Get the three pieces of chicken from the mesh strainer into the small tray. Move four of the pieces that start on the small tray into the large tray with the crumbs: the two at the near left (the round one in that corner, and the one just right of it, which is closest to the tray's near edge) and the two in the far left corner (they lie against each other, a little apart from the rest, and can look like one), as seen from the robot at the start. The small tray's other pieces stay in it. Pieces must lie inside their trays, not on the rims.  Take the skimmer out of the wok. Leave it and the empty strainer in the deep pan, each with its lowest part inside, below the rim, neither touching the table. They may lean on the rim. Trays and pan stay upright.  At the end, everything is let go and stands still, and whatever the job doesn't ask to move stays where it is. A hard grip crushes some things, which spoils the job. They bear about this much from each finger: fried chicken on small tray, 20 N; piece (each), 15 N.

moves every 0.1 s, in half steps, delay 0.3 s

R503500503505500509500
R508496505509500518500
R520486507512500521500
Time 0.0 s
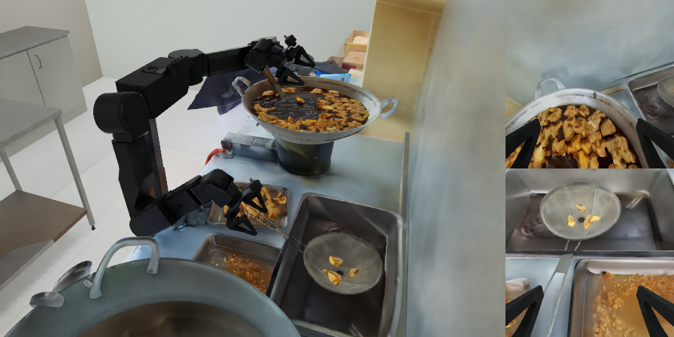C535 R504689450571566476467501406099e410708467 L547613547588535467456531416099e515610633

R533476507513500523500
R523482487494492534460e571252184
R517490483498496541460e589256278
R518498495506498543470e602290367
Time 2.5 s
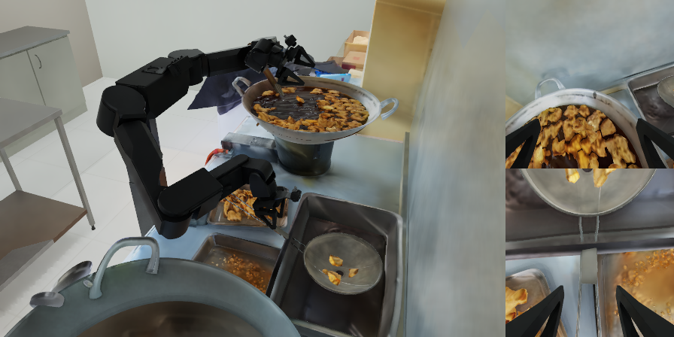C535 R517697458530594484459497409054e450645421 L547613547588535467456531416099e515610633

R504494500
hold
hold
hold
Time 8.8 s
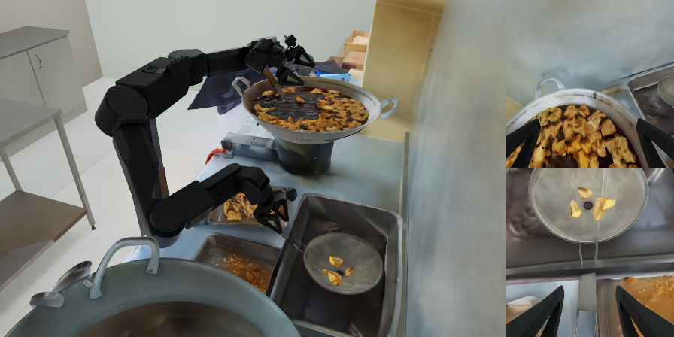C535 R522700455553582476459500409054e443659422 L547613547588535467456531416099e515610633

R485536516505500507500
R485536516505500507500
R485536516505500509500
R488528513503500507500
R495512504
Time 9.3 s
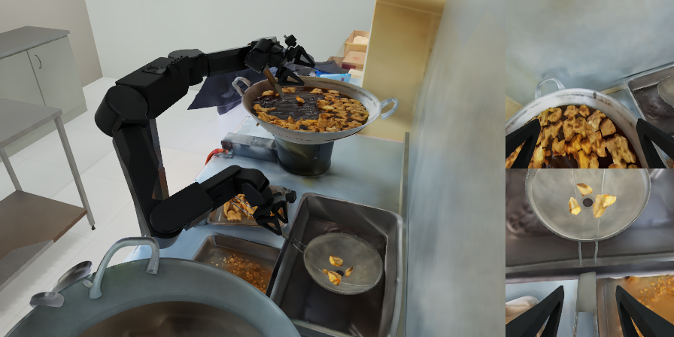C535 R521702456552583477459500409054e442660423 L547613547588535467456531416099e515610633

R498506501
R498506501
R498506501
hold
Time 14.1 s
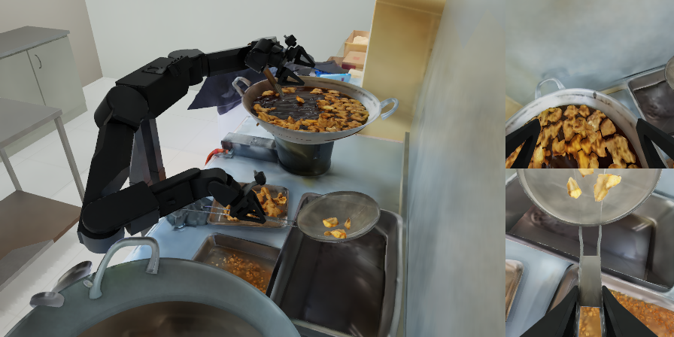C535 R504679443576564490505479402025e406641406 L547613547588535467456531416099e515610633

R463522497478472508490
R466520500477474507490
R474516504478476504490
R477510507475476503490
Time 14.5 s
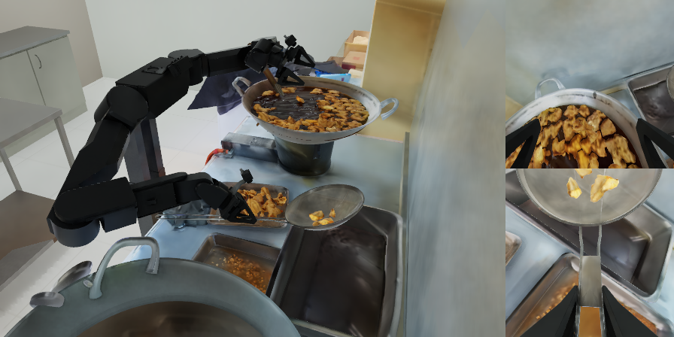C535 R497680443576565497527464410025e397633404 L547613547588535467456531416099e515610633

R479506517474476499490
R483500522477476496490
R478504527477474496490
R477508530476476494490
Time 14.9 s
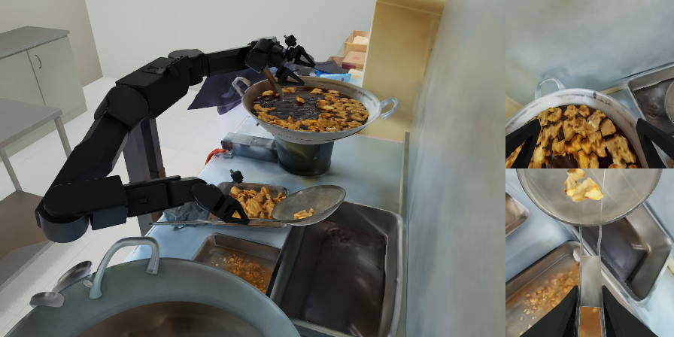C535 R493681444576565498540450423025e394630404 L547613547588535467456531416099e515610633

R476516533478478491490e490512502
R472526538478478491490
R466554541482482492490
R464578539483486494490
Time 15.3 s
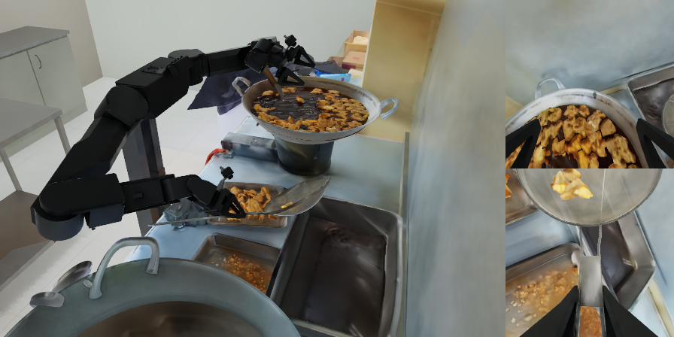C535 R491678449582557500547432444025e392630404 L547613547588535467456531416099e515610633

R466582534487492494490
R469576535490496495490
R472560528492500495490
R470552522492500495490
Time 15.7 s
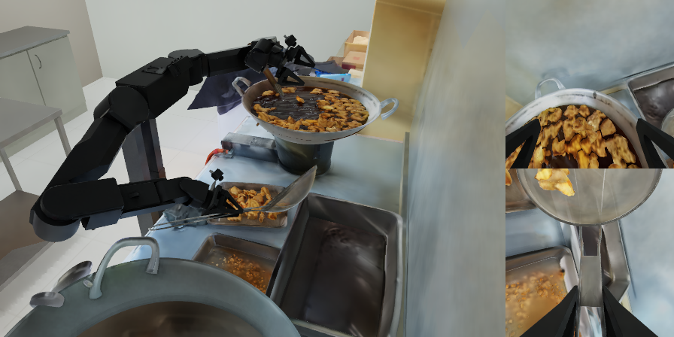C535 R488683454589545499541417462025e392634404 L547613547588535467456531416099e515610633

R467544521492500495490
R464540524492502497490
R465538526492502495490
R465534531493502494490
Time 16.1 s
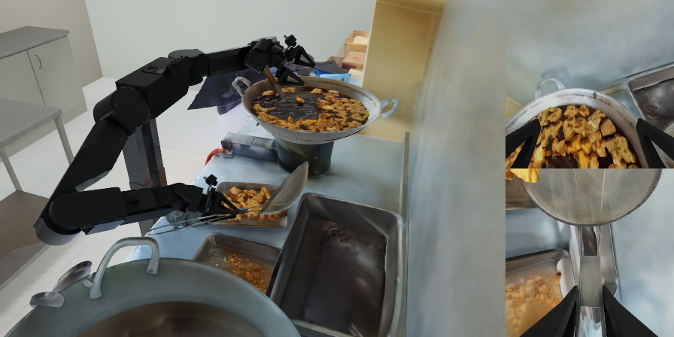C535 R486686457594533496531409473025e393640405 L547613547588535467456531416099e515610633

R464536529493502494490
R465538526493500494490
R473540519
R474540516499502503490
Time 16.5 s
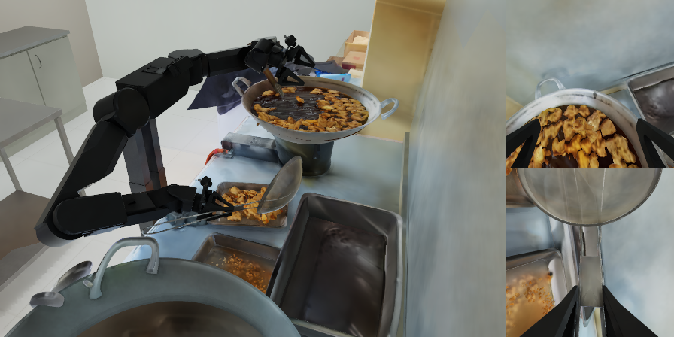C535 R482685461598519493518403484025e393645406 L547613547588535467456531416099e515610633

R473534514496504500490
R471538520498502501490
R472538521498500501490
R471536520497502499490
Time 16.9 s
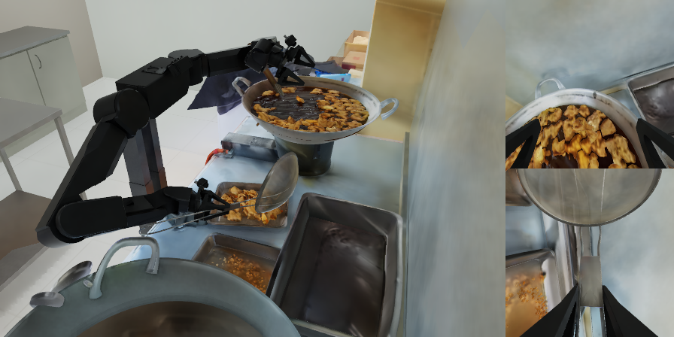C535 R480685462599513492512401489025e393648407 L547613547588535467456531416099e515610633

R471536520497502499490
R474540516
R480538510503502507490
R483532506504502509490
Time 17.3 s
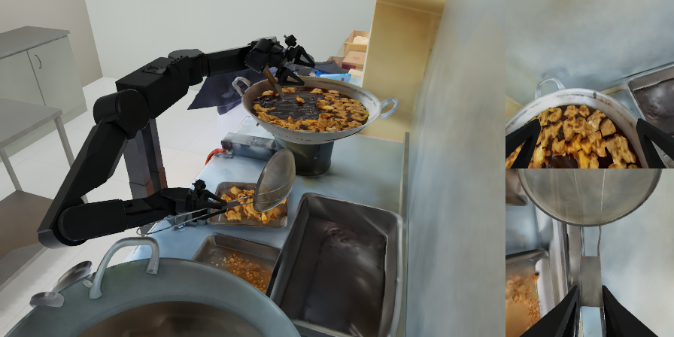C535 R478685465600505492505400495025e393650408 L547613547588535467456531416099e515610633

R485530510505502509490
R485528510507502508490
R483528511507500506490
R488522507504500505490
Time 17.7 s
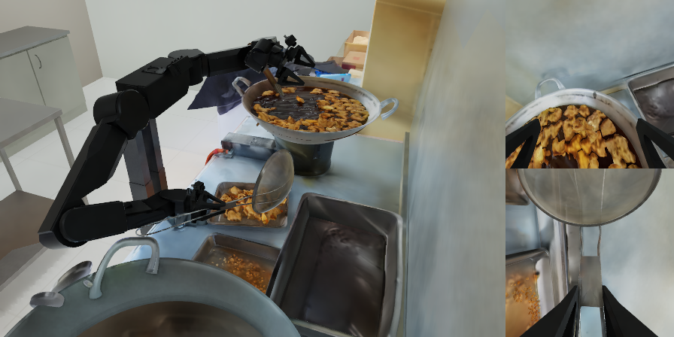C535 R477687465599506491505400496025e392652409 L547613547588535467456531416099e515610633

R492516501
R497506503
R499504503
hold
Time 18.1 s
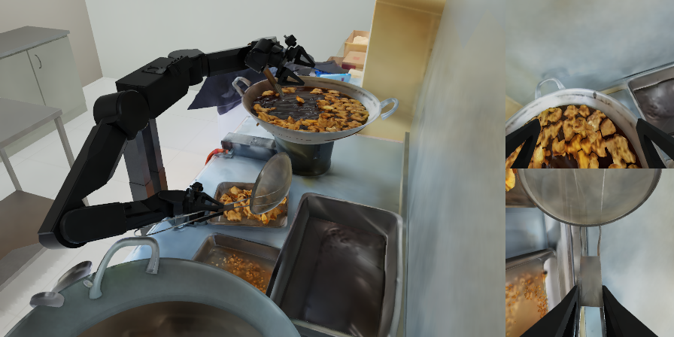C535 R475689465599508491508400494025e392653409 L547613547588535467456531416099e515610633

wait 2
R486486509
R475468520
R476430522506496504490
R483400511510494509490
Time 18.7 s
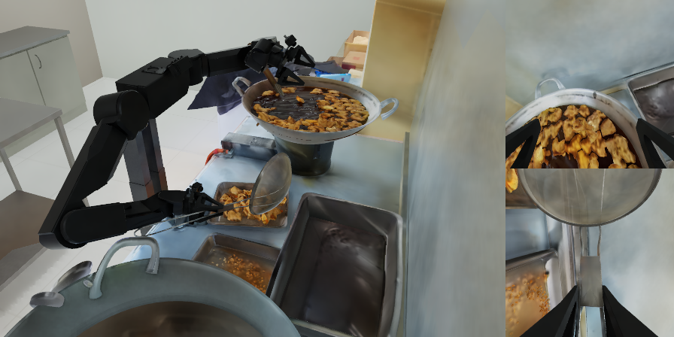C535 R474690466599509490509401494025e391652409 L547613547588535467456531416099e515610633

R519384476515496511490
R558368455521498509490
R583382458515502499490
R583414471510506498490
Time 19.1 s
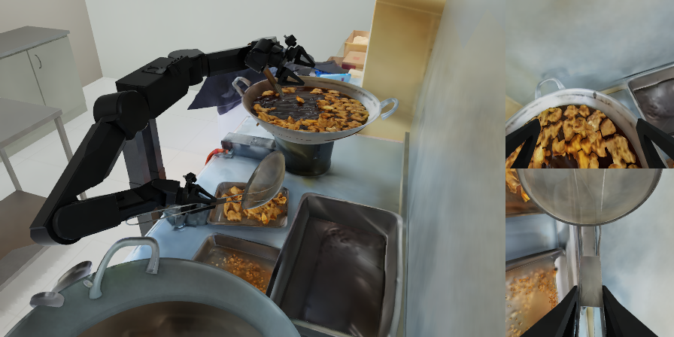C535 R472681466595529493527406481025e390644407 L547613547588535467456531416099e515610633

R580450485513506501490
R586462489513508495490
R589474481512514498490
R592488482513514501490
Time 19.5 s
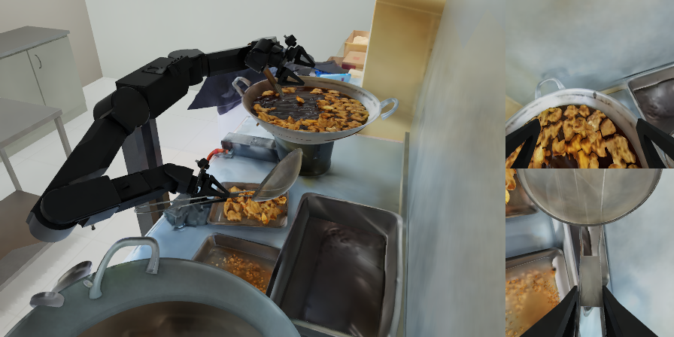C535 R483673462592538494534411469025e393637405 L547613547588535467456531416099e515610633

R568480483506508493490
R565480480506510493490e537526507
R570492482512514498490
R581502489517516500490
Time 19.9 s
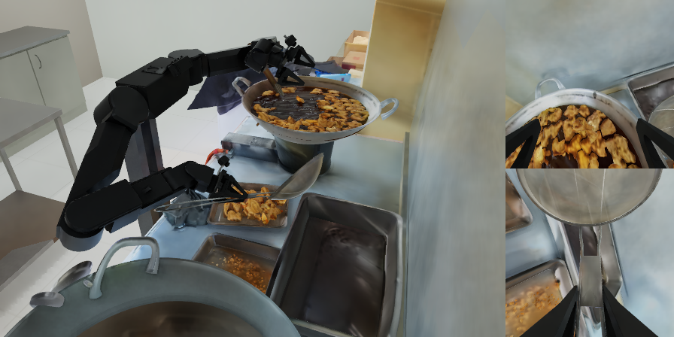C535 R496676461590544491536417457025e403644406 L547613547588535467456531416099e515610633

R573516485521518505490
R573512472524520506490
R570500465525522503490
R562494461525522503490
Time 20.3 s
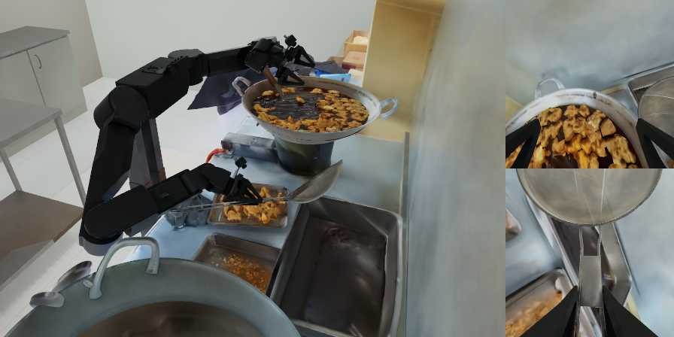C535 R506681461586550490536426443025e411651409 L547613547588535467456531416099e515610633

R548486458527520505490
R542480458527518505490
R536472454526518505490
R532468456526516505490
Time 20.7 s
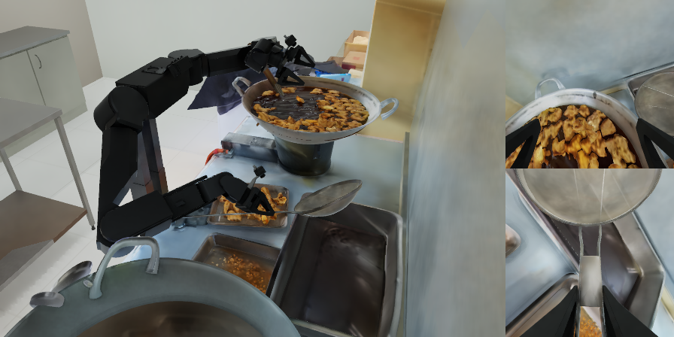C535 R514690456577564491534448422025e416656411 L547613547588535467456531416099e515610633

R527464453526514505490
R522462451526512507490
R522468440527510509490
R523472431526510507490
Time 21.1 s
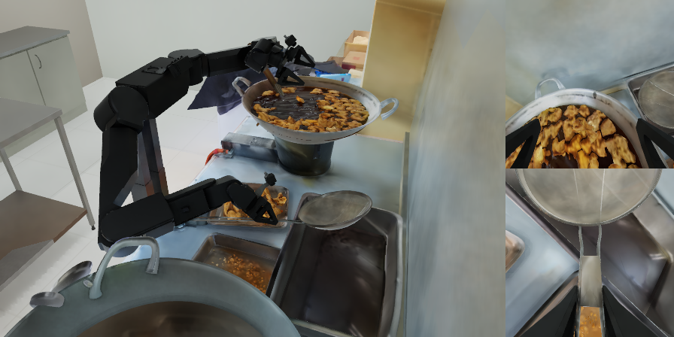C535 R515692453568573501531472409025e416656411 L547613547588535467456531416099e515610633

R530492416522508507490
R534506414522504509490
R533498428514506503490e508492499
R537498435504504499490e513498501
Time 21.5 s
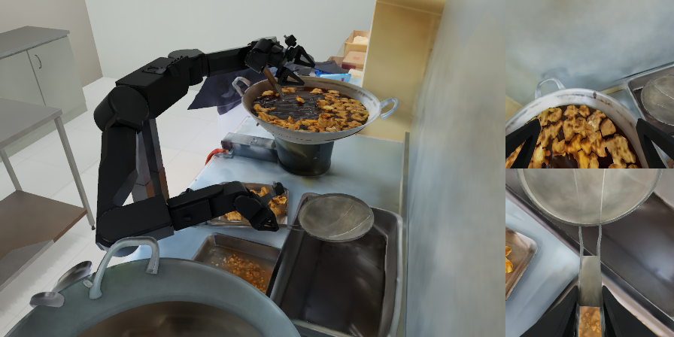C535 R516697447558580518533498406025e415655411 L547613547588535467456531416099e515610633

R537498456505498496490
R534512472506496498490
R532504471505496496490
R529490470
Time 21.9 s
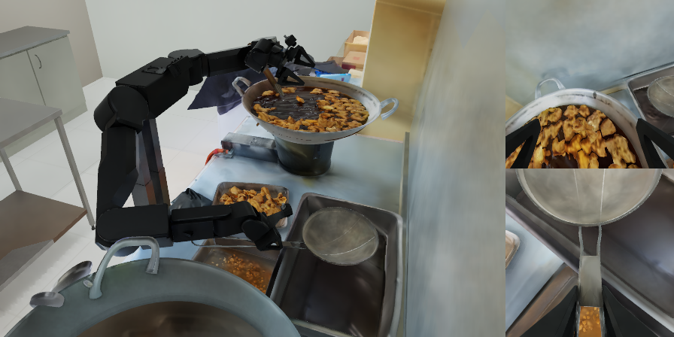C535 R518703438554581522533504406025e416655411 L547613547588535467456531416099e515610633

R531480473500500496490
R531476480498498494490
R530480482498498494490
R525482482498498494490
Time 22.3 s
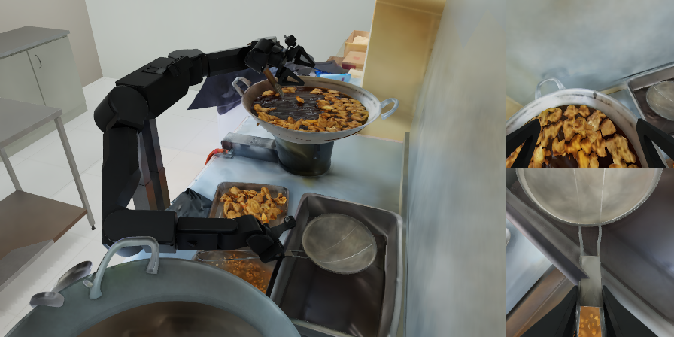C535 R520709436552581527535508407025e419657412 L547613547588535467456531416099e515610633

R523486483
R523488483499498496490
R521490483
R517488483497498497514
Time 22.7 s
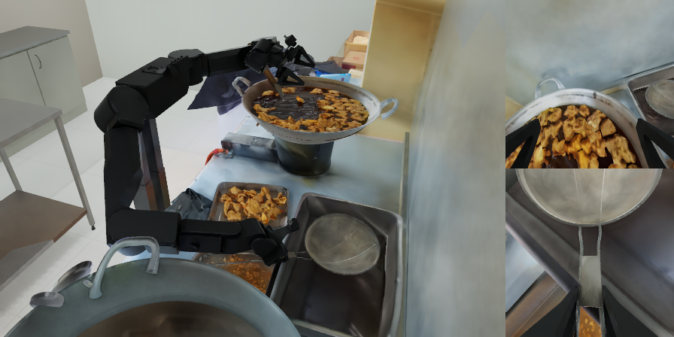C535 R522709435553580529537509407025e421657412 L547613547588535467456531416099e515610633

R516488485497500497513
R514488486497502499512
R514484491
R514482492
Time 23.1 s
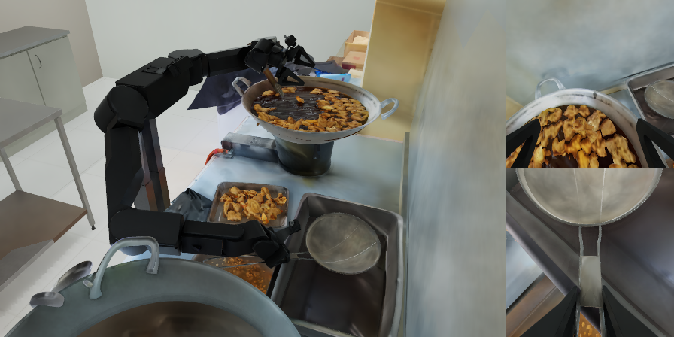C535 R523710434552580530538509408035e422657413 L547613547588535467456531416099e515610633

R514482492
R512484493
R511484494
R507488495
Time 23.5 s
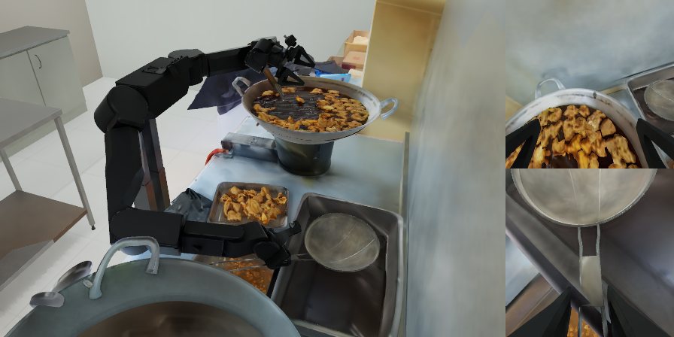C535 R523710434552580529538509408036e422656413 L547613547588535467456531416099e515610633

R501492497
hold
hold
R507474508499500498500
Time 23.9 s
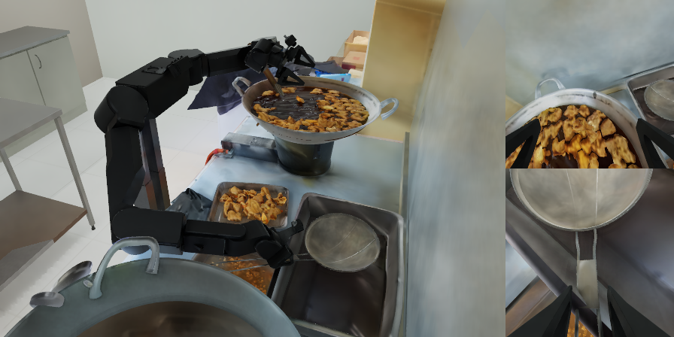C535 R524708433553580529538508408036e423656413 L547613547588535467456531416099e515610633

R515450518499502496500
R521430556497492493500
R523424588496484491500
R515448601495478493500
R507470602494476496500
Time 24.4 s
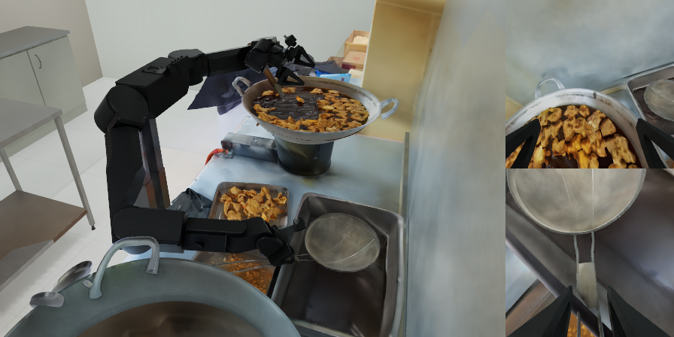C535 R526703435554580526536506407036e424655413 L547613547588535467456531416099e515610633

R501484592493478498500
R497494589493478498500e526520518
R498496591493476498500e529522521
R494500592494476500500
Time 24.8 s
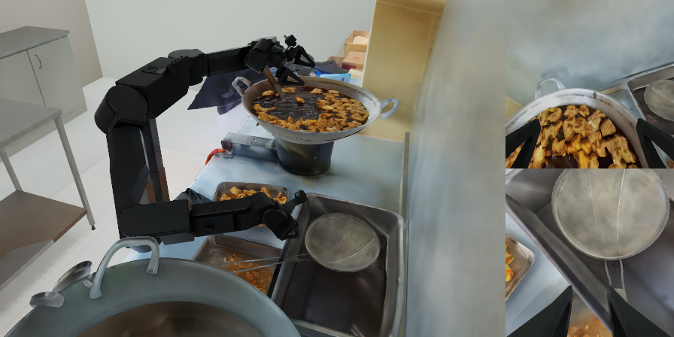C535 R528696453551580530549501413036e429656415 L547613547588535467456531416099e515610633

R491508589492476501500
R490510587493476503500
R493506590494476502500
R497502587491476499500
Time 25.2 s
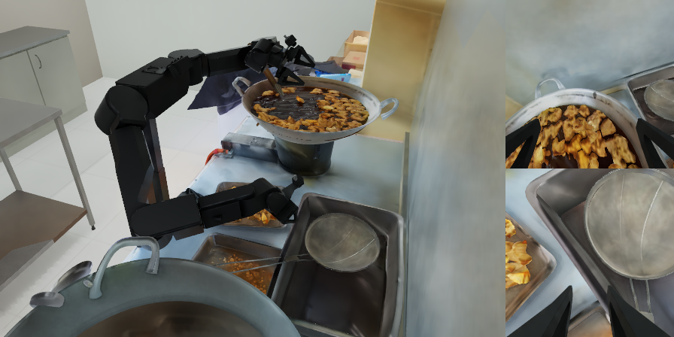C535 R528696466548582532559497419036e435658418 L547613547588535467456531416099e515610633

R494506586491476499500
R492508586492474501500
R491510585490474502496
R495510583490476502500e545516539
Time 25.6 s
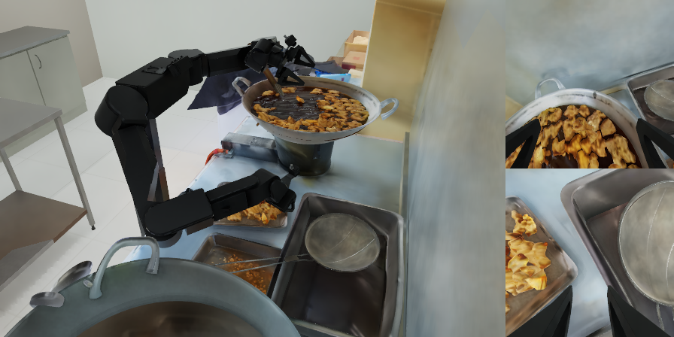C535 R527698481542585534570494429036e442660422 L547613547588535467456531416099e515610633

R495512583490476502500e545516541
R493518584493476503500
R491524578489476504500
R496524570489478504500
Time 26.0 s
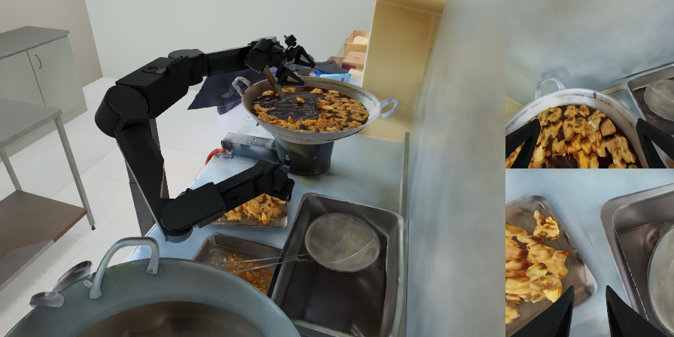C535 R526700497535587534581490442033e450662429 L547613547588535467456531416099e515610633

R499524571488478502500
R499528571488478502500
R497528572489478504500
R500532562488482502500
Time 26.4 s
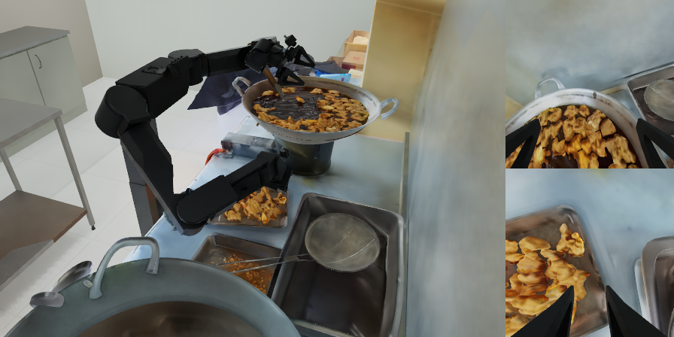C535 R525704512528590533589488457033e459664438 L547613547588535467456531416099e515610633

R502532551490486502500
R500532539493490503500e527492532
R500526528494492500500e523490526
R502516516494494500500
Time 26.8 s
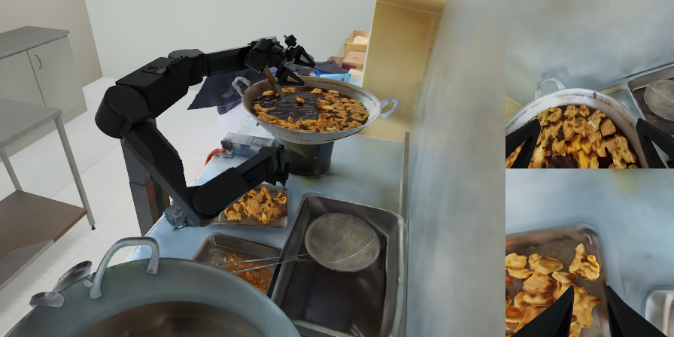C535 R524711526521593530595487471033e467664447 L547613547588535467456531416099e515610633

R502518510
R503520507
R502522506
R498522507
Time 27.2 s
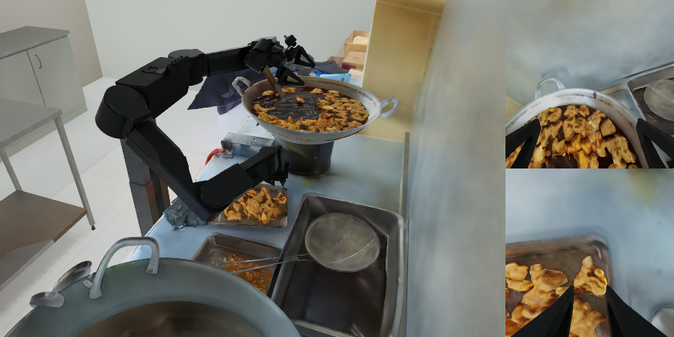C535 R524713529521594528596487474033e470663451 L547613547588535467456531416099e515610633

R497524508
R493526509
R492528507
R488524509
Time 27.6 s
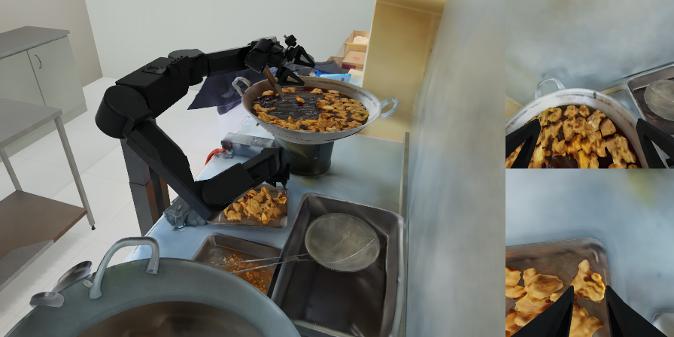C535 R525715529522594528595485474033e471663452 L547613547588535467456531416099e515610633

R488520507
R488516507
R488516507
R488516507
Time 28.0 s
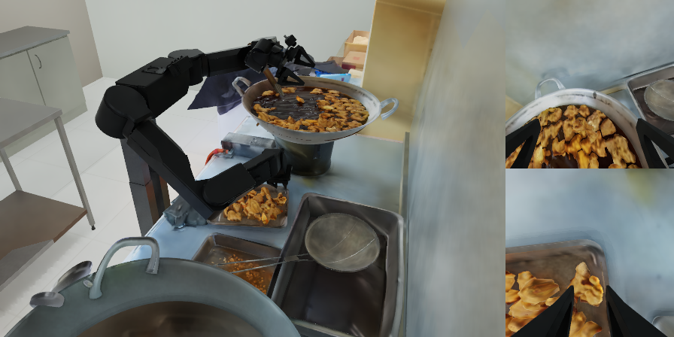C535 R526717530522594527595485474033e471664453 L547613547588535467456531416099e515610633

R489514506
R489514504
R491514504
R491510504
R496506501
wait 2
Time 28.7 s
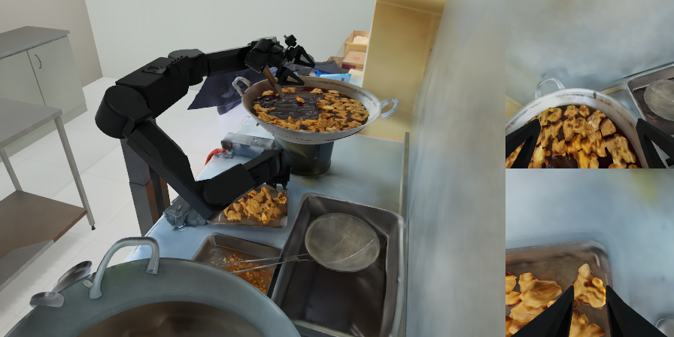C535 R525718530521594527596486474033e471664454 L547613547588535467456531416099e515610633

R500518506498498501500
R501530513
R499530513
R498526507501498502500
R502522499
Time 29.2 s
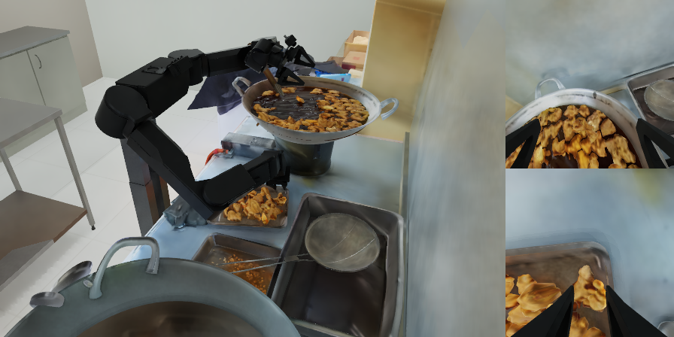C535 R526721531521594527596485475033e471665455 L547613547588535467456531416099e515610633

R503522497
R498522501
R499516503
R498514501
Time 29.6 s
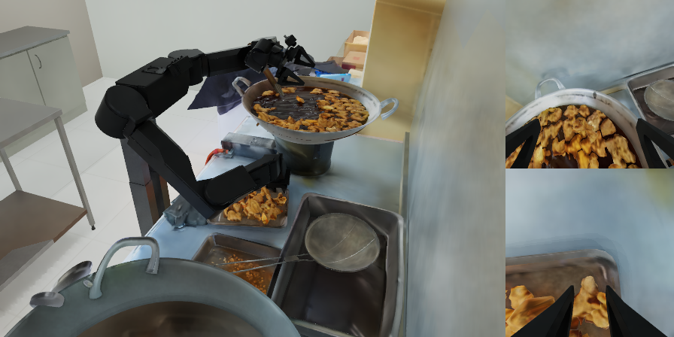C535 R526726532521594527596486476033e471667457 L547613547588535467456531416099e515610633

R500514500
R499516498
R498512501
R499508498
